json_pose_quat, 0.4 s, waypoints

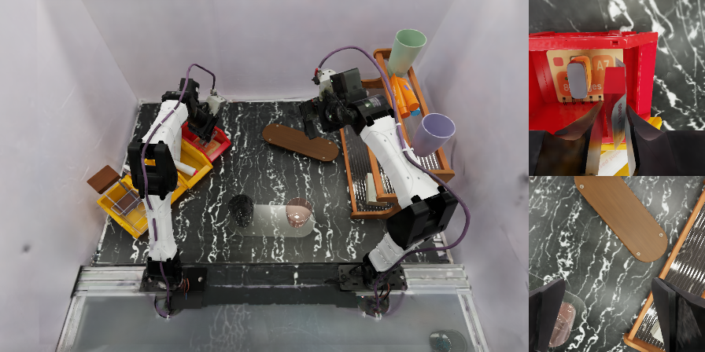R 386 -149 278, 63 30 -71, 43 -90 0, 89. L 490 231 94, 31 -29 -91, -63 -78 3, 16. Camera -176 2 947, 50 2 -86, 0 -100 -2
{"right": {"position": [0.386, -0.149, 0.278], "rotation": [0.083, -0.903, -0.202, -0.370], "gripper": 0.089}, "left": {"position": [0.490, 0.231, 0.094], "rotation": [0.085, 0.921, -0.322, 0.200], "gripper": 0.016}}

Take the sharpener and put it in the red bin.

{"left": {"position": [0.493, 0.231, 0.059], "rotation": [0.080, 0.915, -0.323, 0.228], "gripper": 0.000}}
